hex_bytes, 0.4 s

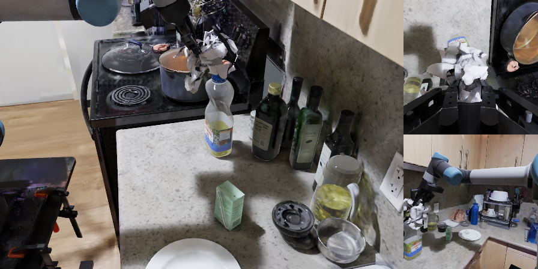R -16 360 877, 41 88 23, -13 -19 97, 29. Camera 719, 0 60 80, 100 0 0

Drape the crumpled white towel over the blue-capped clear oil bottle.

8188027E7800800800FFD
